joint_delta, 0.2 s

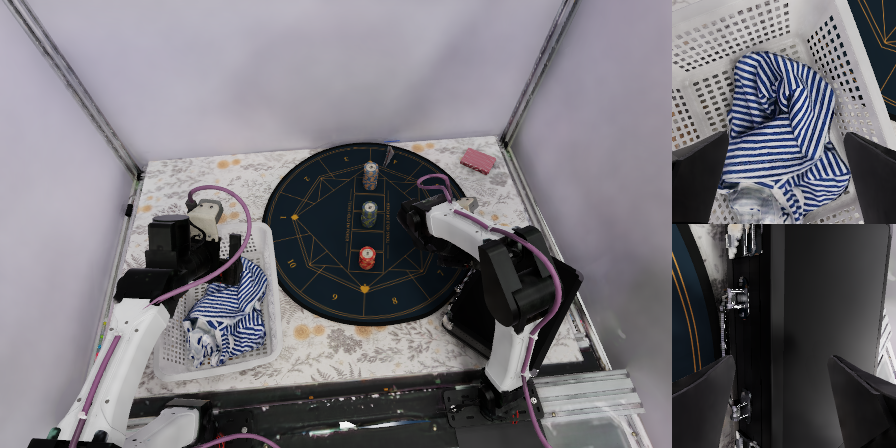R joints 18 110 74 -70 52 52, 294 -332 86, 10 -80 -59, -49 -55 67, 71. L joints -9 67 58 -37 7 4, 306 245 185, 67 -22 -71, -28 -96 3, 88. Camera -101 15 930, 54 -3 -84, -9 -100 -2

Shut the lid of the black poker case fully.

R517506583380520541501 L500500500500500500501
